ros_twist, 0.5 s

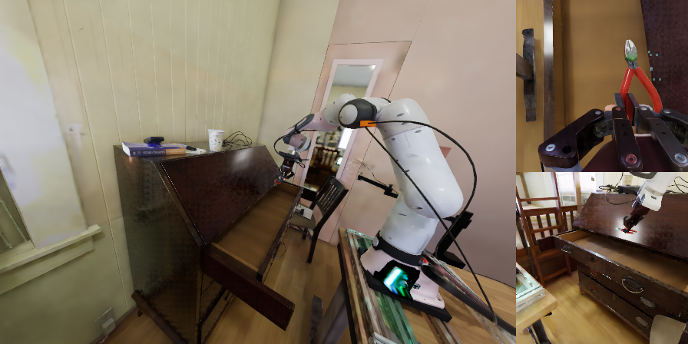R 502 -323 99, 6 51 -86, 99 -11 0, 10. Camera 348 584 438, 32 -89 -32, -91 -39 16

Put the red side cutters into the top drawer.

twist: {linear: {x: -0.015, y: -0.008, z: -0.126}, angular: {x: 0.01, y: 0.00, z: 0.06}}
gripper: {position: 0.000}
